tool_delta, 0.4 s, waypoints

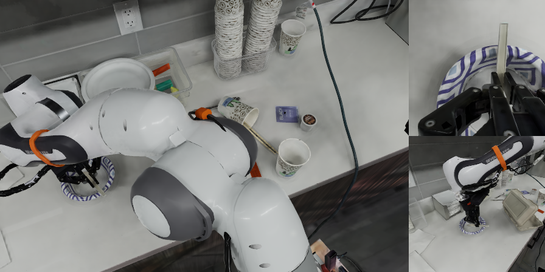R -316 862 375, 26 93 -27, -73 1 -69, 11. Camera 907, 0 85 52, 100 0 0

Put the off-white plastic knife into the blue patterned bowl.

R501500500500500500494
